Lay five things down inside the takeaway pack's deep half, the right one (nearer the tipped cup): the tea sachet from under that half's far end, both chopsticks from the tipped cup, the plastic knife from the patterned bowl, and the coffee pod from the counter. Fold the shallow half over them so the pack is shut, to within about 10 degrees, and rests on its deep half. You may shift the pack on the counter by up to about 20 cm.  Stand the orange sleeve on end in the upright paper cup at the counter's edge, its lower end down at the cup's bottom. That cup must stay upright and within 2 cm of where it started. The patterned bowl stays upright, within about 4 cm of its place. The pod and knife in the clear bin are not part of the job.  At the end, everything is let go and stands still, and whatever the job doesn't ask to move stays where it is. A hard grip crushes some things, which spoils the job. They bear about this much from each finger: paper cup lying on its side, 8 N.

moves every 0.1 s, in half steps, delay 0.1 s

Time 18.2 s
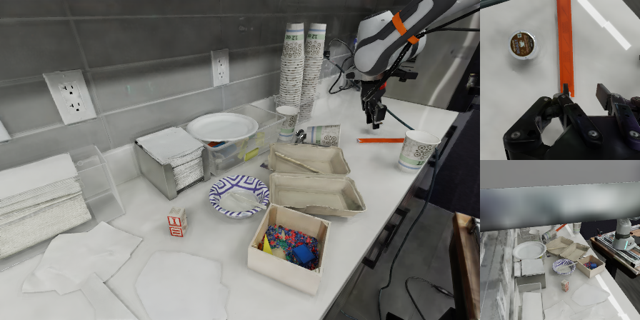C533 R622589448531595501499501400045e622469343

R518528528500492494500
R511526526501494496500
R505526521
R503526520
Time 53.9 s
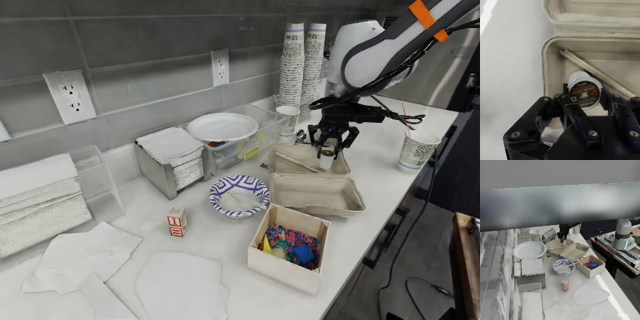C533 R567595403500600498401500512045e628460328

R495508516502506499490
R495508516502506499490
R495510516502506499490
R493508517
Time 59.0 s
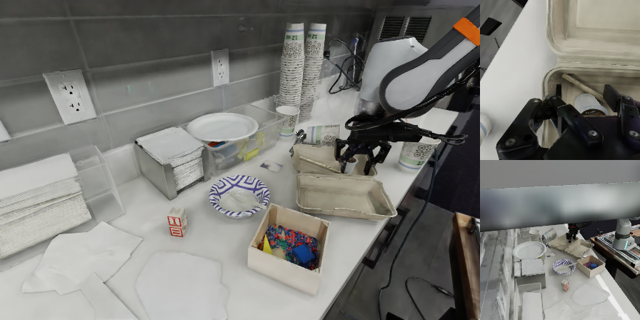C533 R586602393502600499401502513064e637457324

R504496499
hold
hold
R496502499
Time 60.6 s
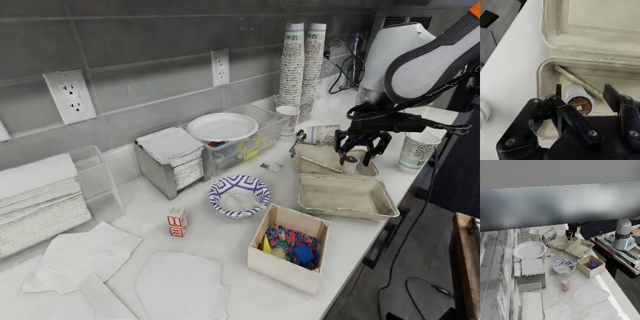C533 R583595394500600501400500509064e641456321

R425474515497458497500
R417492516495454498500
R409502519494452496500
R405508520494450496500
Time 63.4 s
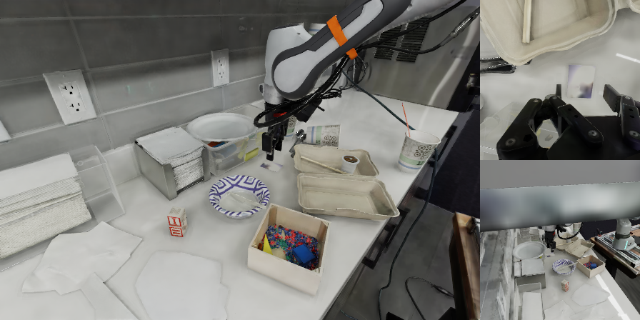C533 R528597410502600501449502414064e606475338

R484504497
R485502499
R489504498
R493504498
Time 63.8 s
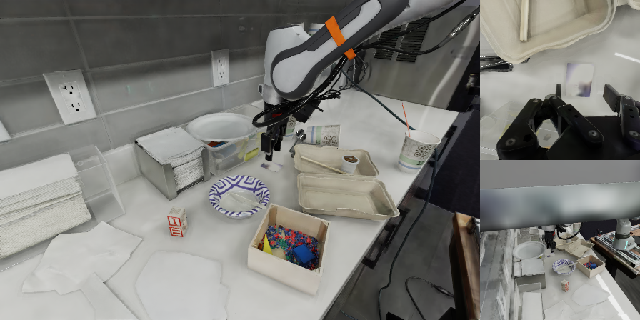C533 R526598409501600501449501414064e605475338

R496502499
hold
hold
hold
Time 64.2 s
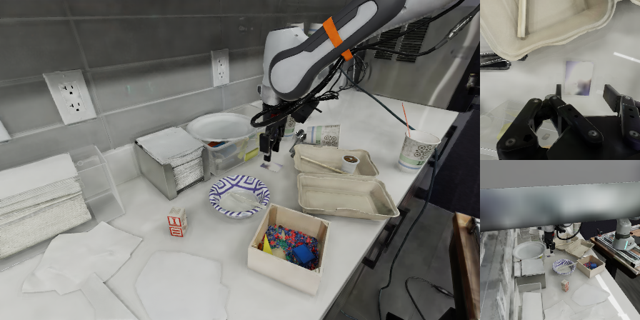C533 R526598410500600500450500414064e605476339

hold
R503500497
R503500497
R503500497
R503500497
R503500497
R503500497
R504500499
R504500499
R504500499
R506518498499504498500
R508534497
R508538497500506500500
R503542501
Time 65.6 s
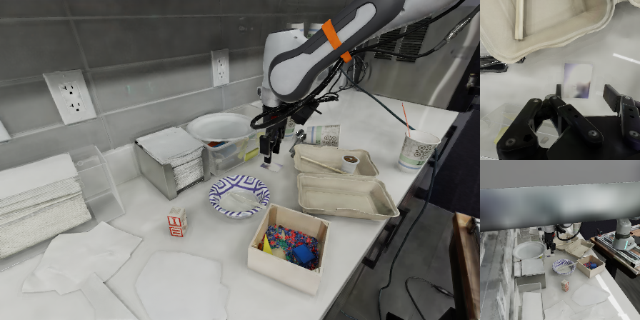C533 R526599409501600499450500414064e604476339

R498538507
R496534508
R496528508
R496524508
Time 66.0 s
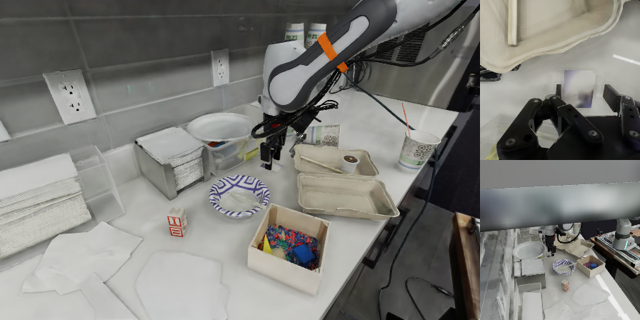C533 R527606408502600498449499414064e603478340

R496516508
R496514508
R496514508
R496516508
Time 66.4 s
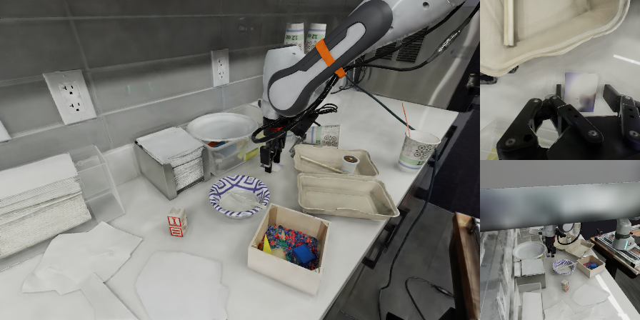C533 R527608408502600498448499414064e602479340

R496520508
R496520508
R496520506
R496520506503502501460
R496520506503502501460
R496520506503502501460
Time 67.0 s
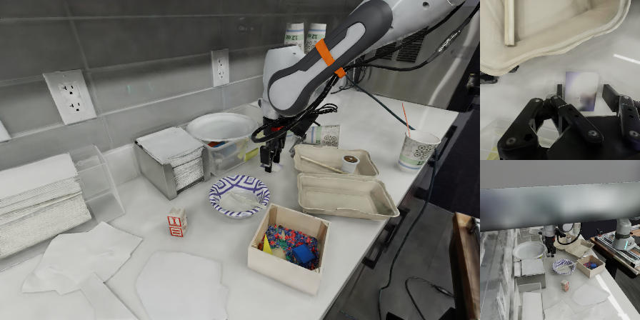C533 R527608408501600499448500415061e602479340

R495524498501500502460
R494524494501500502460
R494522494501500502460
R494522494501500502460
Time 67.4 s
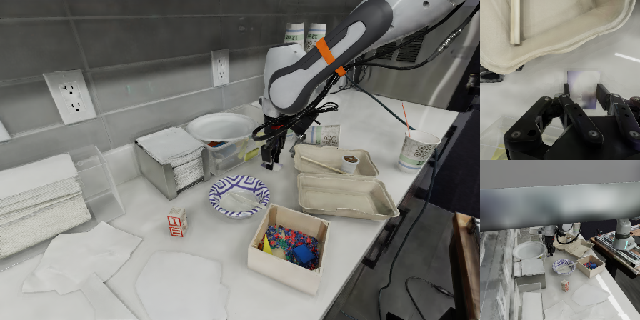C533 R527607410501600499447500415044e602479340

R494524494
R494522494
R494522494
R494522494
R494524494
R494522494
R494524494
R496522493
R496522493
R496522493
R496522493
R496522493
R496522493
R496522493
R496522493
R496522493
R496522493
R496498495
R499474496
R511442496501496502490
R525412498500492500490
R547396494500484500490
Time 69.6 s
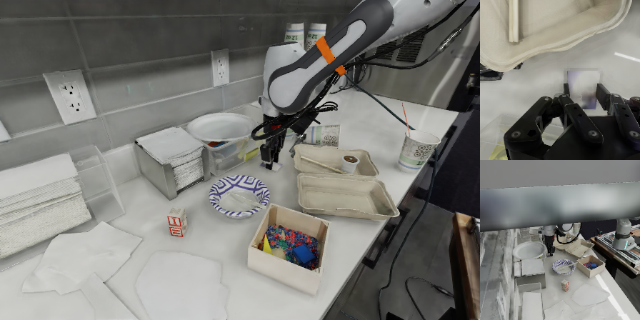C533 R527606410501600500448500415044e602479340

R566392490500480500490
R585406481500476500490
R598424477501472497490
R608446476501470497490
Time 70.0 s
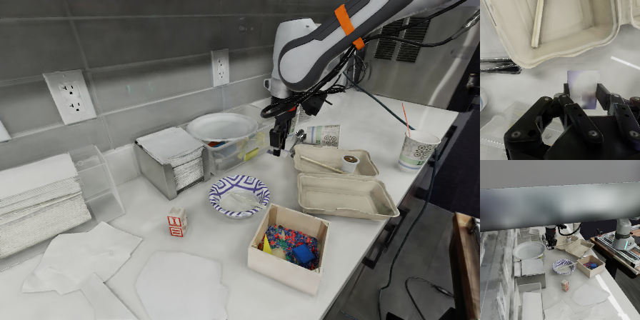C533 R531594410500600499455499411044e609472337

R614464475501470497490
R615482477502472499490
R614494480504472501490
R604510481504472501490
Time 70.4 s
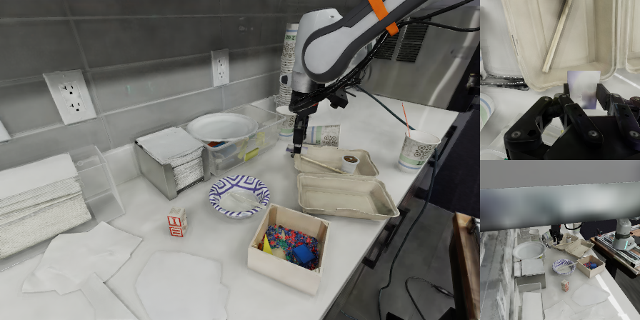C533 R545589407501600497467498406044e618466333

R590518484505474502490
R568514487505480502490
R545518495505486502490
R529518498507490502490
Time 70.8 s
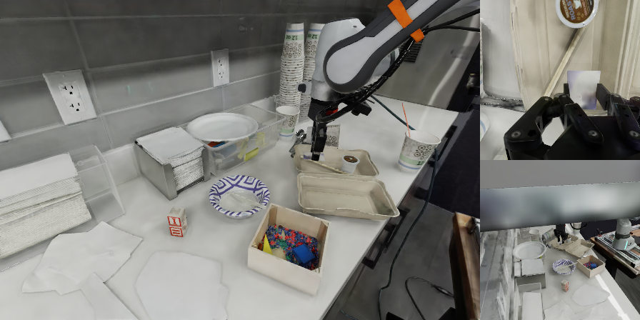C533 R558595404501600497479497402044e623463331

R518518502507492502490
R513516506505494502490
R510514509504496501490
R506512511
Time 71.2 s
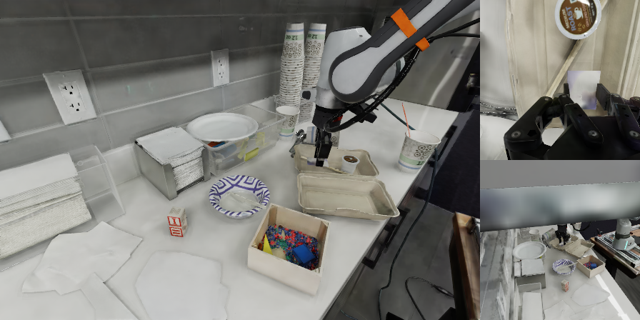C533 R561598402501600498481498402044e624462331

R505514513
R503514514
R502514512
R502512512
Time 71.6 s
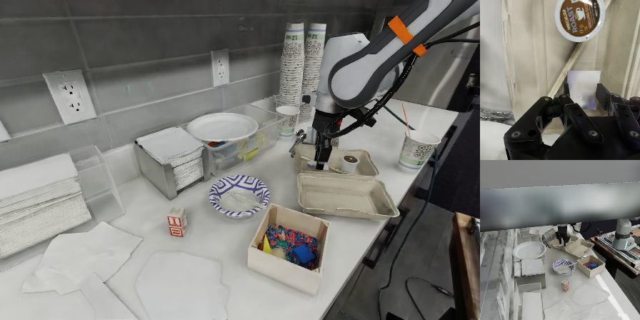C533 R561601402502600498482498402044e622463332

R500506513
R499500511
R499496511503498503514
R499494511503498503513
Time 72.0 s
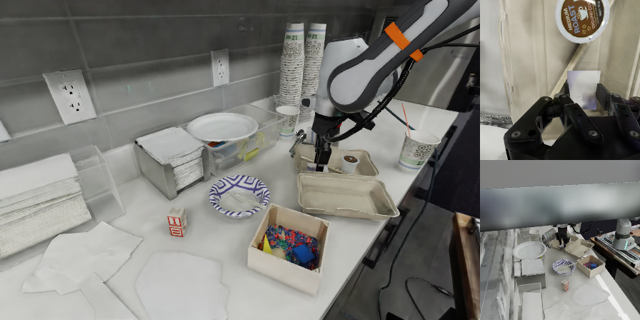C533 R562603402502600498482499402044e621464332

R499492511503498503513
R499492511503498503508
R501494508
R499494504
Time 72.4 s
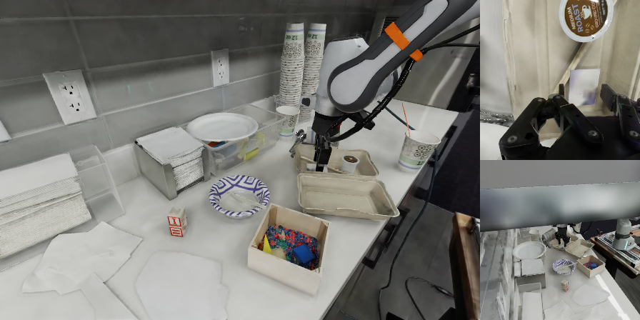C533 R562603403501600499482499402057e621464333

R500496500
R499496498
R499496496
R499496496
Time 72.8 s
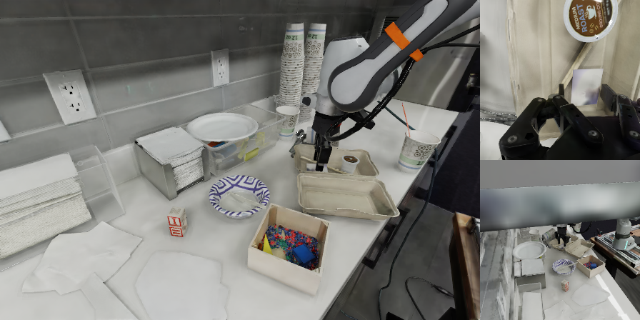C533 R562603404501600500483500402057e621464333

R499496498
R502496499
hold
hold
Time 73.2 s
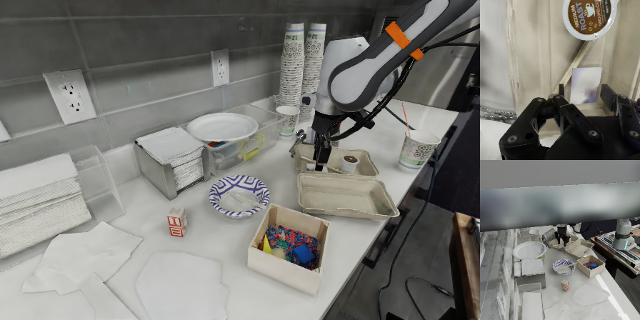C533 R561602404500600500483500401057e622464333

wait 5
R499478498
R497454497
R484434484500506500500
R472424474499512498500
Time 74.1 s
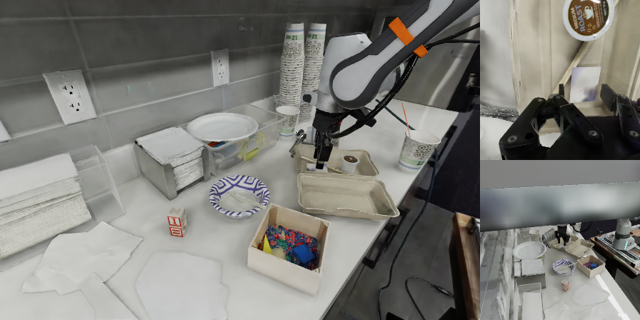C533 R561600404500600500483500401057e623463331

R452436459499518498500
R438454449499524498500
R430472444499528498494
R427484443499530496494
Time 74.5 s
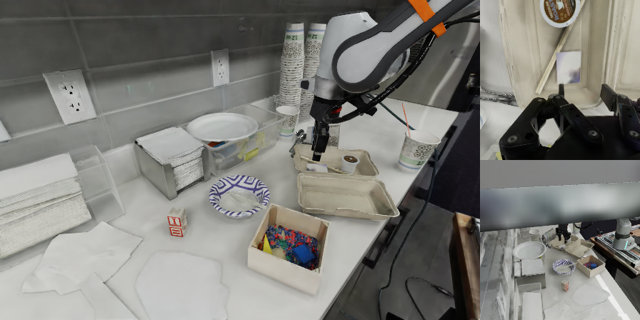C533 R556591399499600500478500403057e627460327

R429490446499530496493
R427490449499530496500
R428490451501530496500
R426490451500532494500
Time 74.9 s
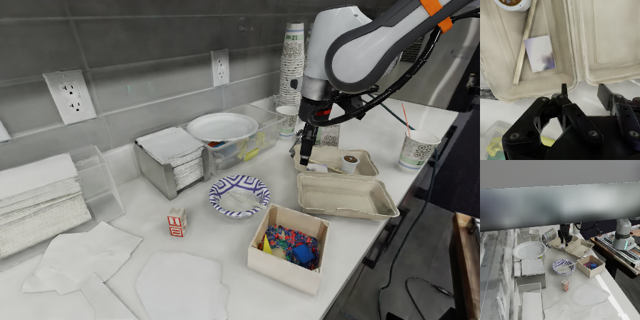C533 R545588389498600500463499407049e626460324

R424492450500532494495
R422494453500532494495
R422498453501532496494
R421500455501532496500
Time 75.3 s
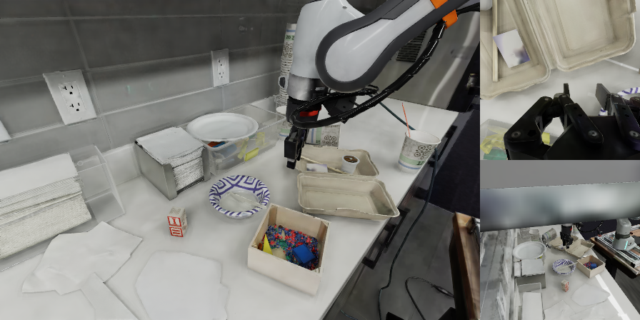C533 R536585381498600500452499412044e624460323

R420500453500530494500
R420500453500530494500
R419500454500530494500
R418500452500532494500
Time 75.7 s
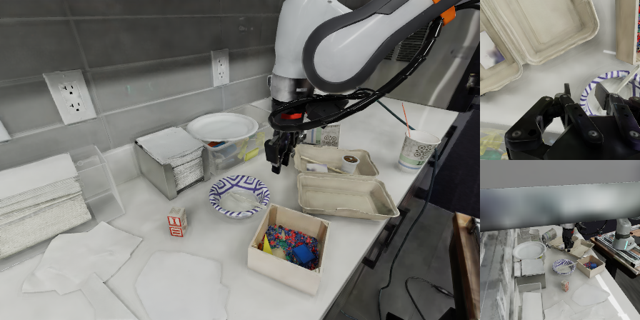C533 R524583371498600500439499421042e620461321

R418502452500532494494
R420502453500530494494
R440506468501522496495
R449520475501520496500
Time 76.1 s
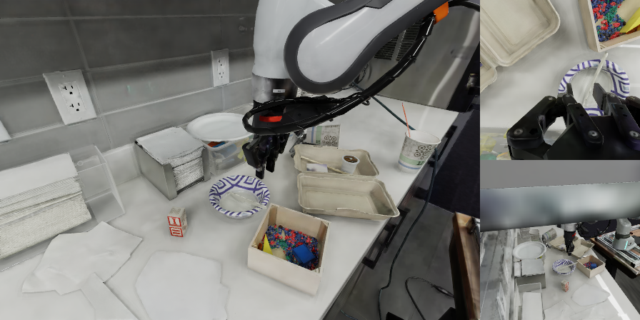C533 R514581363498600500429499430036e615463320

R457532481500518494500
R460536482500516494500
R463536483500514494500
R468536488499510496500
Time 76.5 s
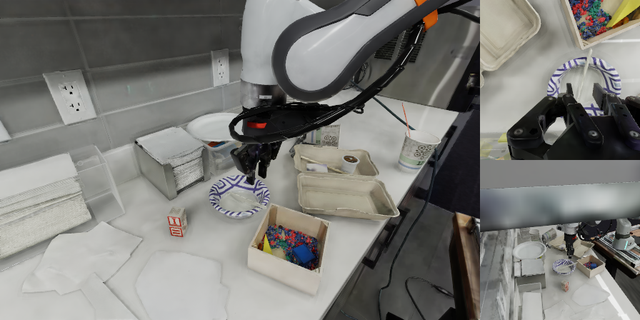C533 R510583360499600500425499434035e612465320

R474534492499508496500
R480532496499506498500
R480532496499506498500
R480532496500506500500
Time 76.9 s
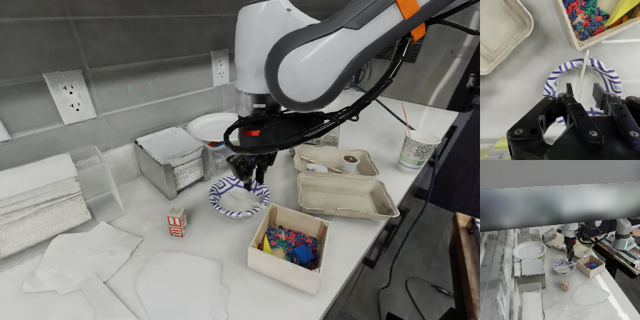C533 R509586359500600500423500436035e609466320

R480534496500506500500
R480530496500506500500
R481524494500506500500
R481518494
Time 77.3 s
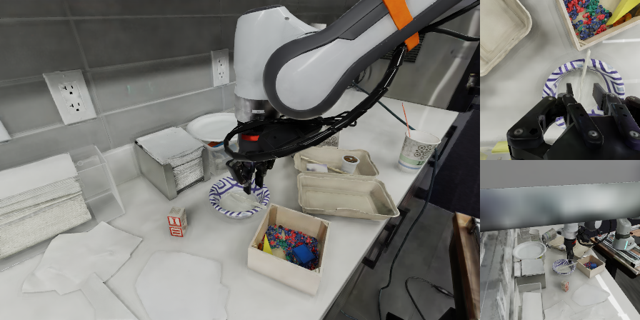C533 R508589359500600500423500436035e608467320

R481514494
R482514496
R482514496
R484512497
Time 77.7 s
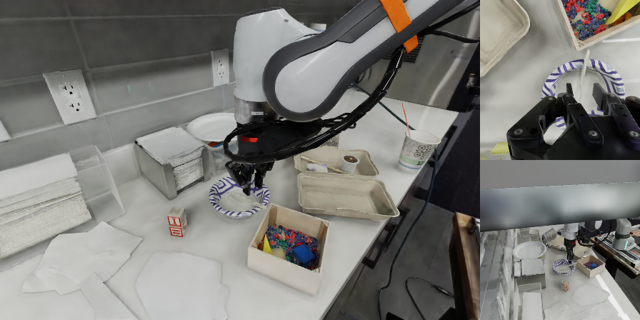C533 R508590359500600500423500437035e607468320

R487510498
R492506503
R497502503
R501498504
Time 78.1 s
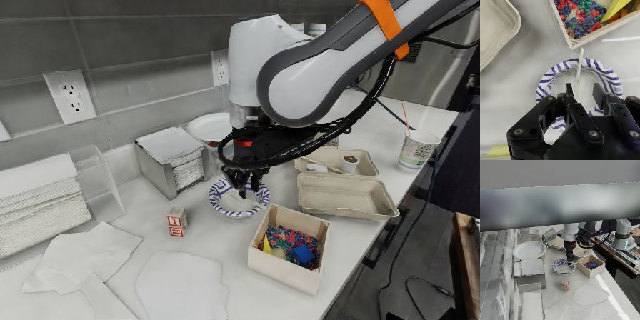C533 R506591358500600500422500438035e605469320

R503496501
R504496499
R504498499
R503498497
R504498499
R504498499
R504498499
R504498499
R503516503500502500500
R503532508500506500500
R503550508
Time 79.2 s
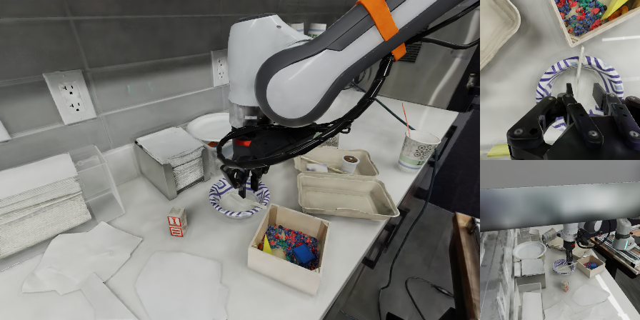C533 R506592359500600500421500438035e604469320

R500566506
R499564503
R496556501
R496536501
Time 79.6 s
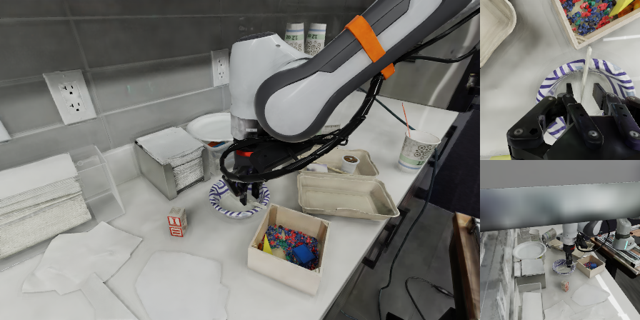C533 R506598360501600500420500440035e602471321

R496520501
R496510501
R496506501
R496506501500502500464
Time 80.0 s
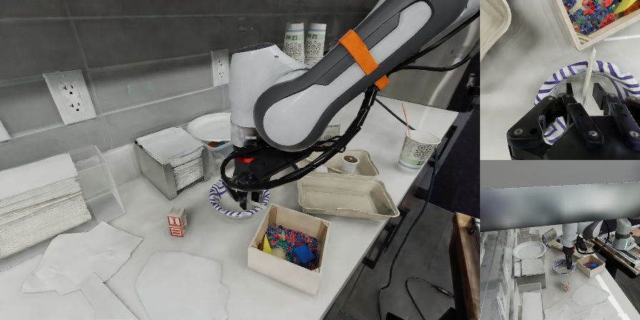C533 R506602360501600500420500440035e600473321

R498506501500502500464
R498506501500502500467
R498504501500500500478
R498502501500500500488
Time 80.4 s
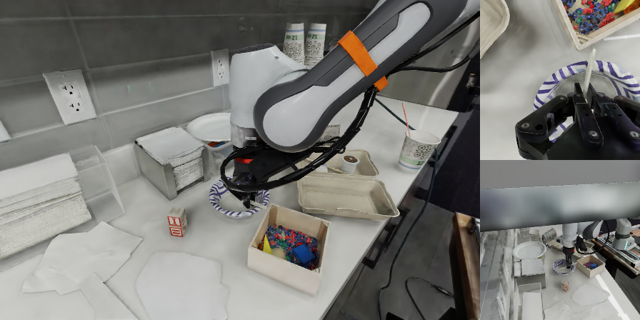C533 R506602360500600500420500440008e600473321

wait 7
R498482501
R498464501
R500438500
R506412498
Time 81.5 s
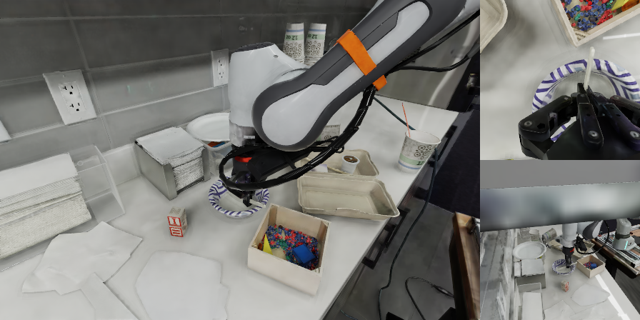C533 R505601360499600500420500440003e600472321

R511408496
R515412495
R519438493
R521464495
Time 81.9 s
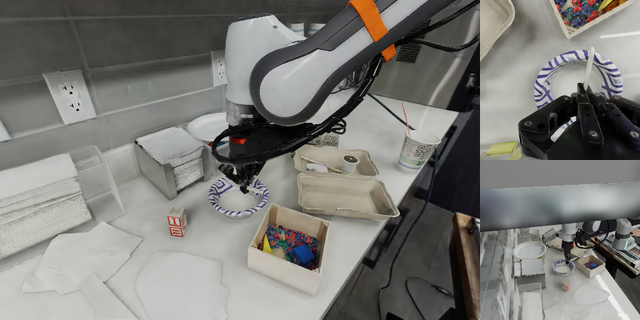C533 R503590360498600500420499440003e604470320

R521482495
R520490497
R520490497
R520490497
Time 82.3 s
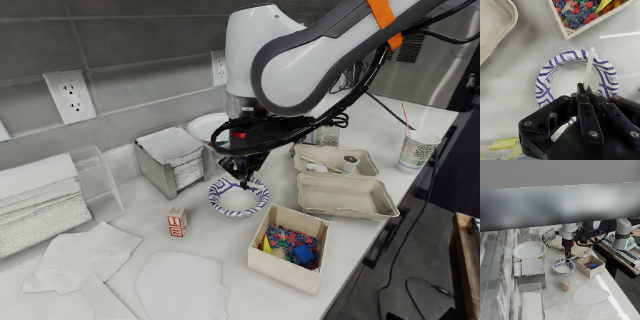C533 R503588360498600500420498440003e605469320

R516490497
R512490498
R510492499
R508496499
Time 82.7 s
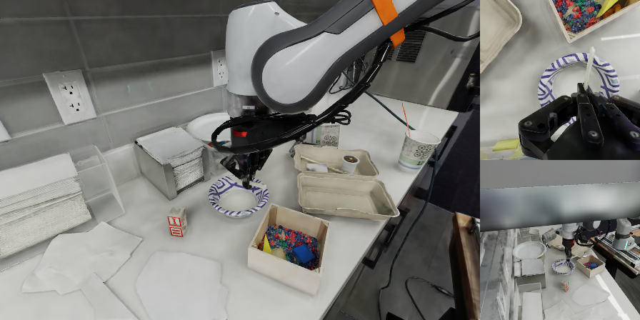C533 R505587360500600499420500440003e606468320

R506500500
hold
hold
hold
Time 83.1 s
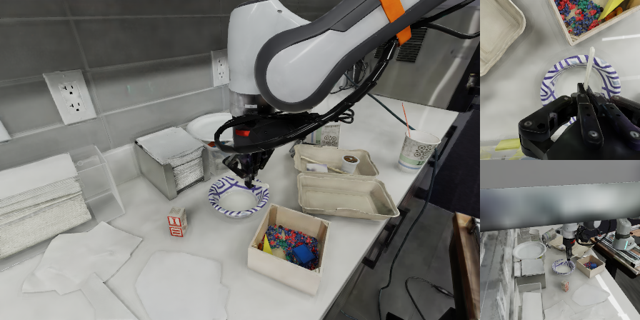C533 R506587360501600500420500440003e607468320

hold
R496500501
R496500501
R496500501
R496500501
R496500501
R496500501
R515502514501496502497
R536502526503490503497
R559504537504484505497
R578502543503480508497
R587500544503476508497
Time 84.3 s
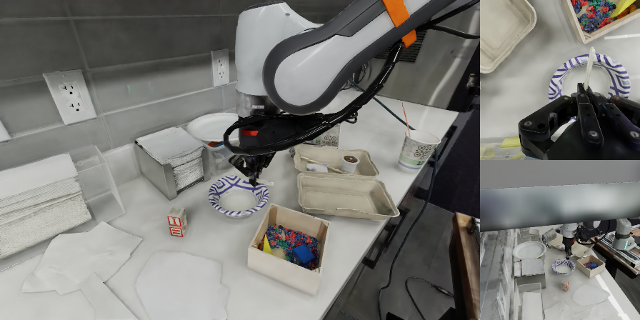C533 R510588363500600502422501438003e609467320

R592498545503476508497
R593498542503474508497
R592498540503474508497
R590498541503474508497
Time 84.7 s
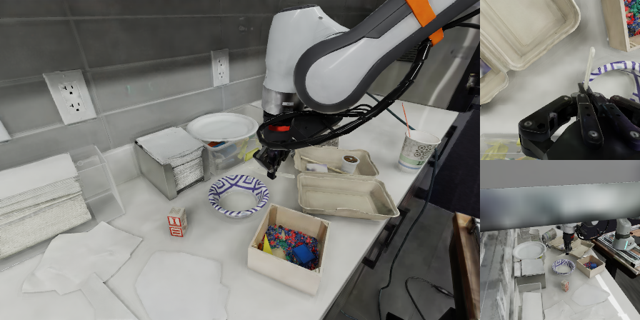C533 R522588371497600503428500430003e616463320

R588498541503474509497
R588498541505474509497
R588498541505474509497
R588498541505474509497
